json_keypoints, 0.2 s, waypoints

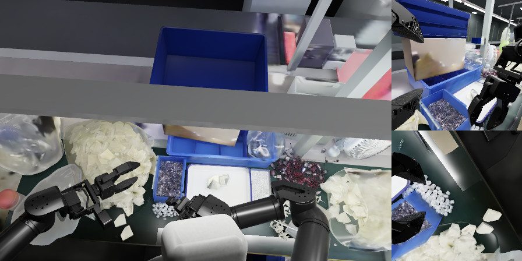R 279 101 78, 13 39 -91, 54 75 39, 61. L 375 225 279, 58 -74 -32, -25 22 -94, 92. Camera 72 14 1265, 44 2 -90, 7 -100 1
{"right": {"points": [263.3, 54.4, 187.2, 257.4, 70.8, 61.8, 300.7, 131.0, 93.5]}, "left": {"points": [304.6, 313.9, 318.3, 360.7, 236.8, 226.4, 388.7, 212.5, 332.5]}}

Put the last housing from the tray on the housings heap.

{"right": {"points": [280.9, 3.6, 220.4, 289.4, 7.8, 94.0, 329.5, 71.5, 125.1]}, "left": {"points": [305.1, 314.9, 317.8, 360.9, 237.2, 226.1, 389.1, 213.4, 332.3]}}
